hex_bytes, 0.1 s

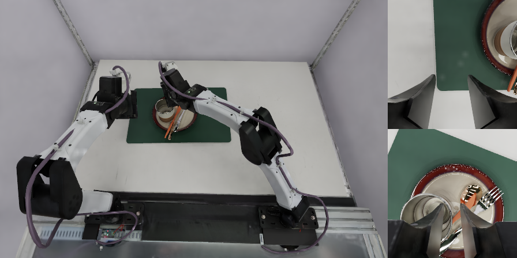R -96 738 562, -35 63 69, 91 5 41, 26. L -254 713 480, 1 73 68, 100 -1 0, 44. Camera 853, 0 87 49, 100 1 0

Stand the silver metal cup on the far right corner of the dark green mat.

800800800800800800B498008008008008008007D4
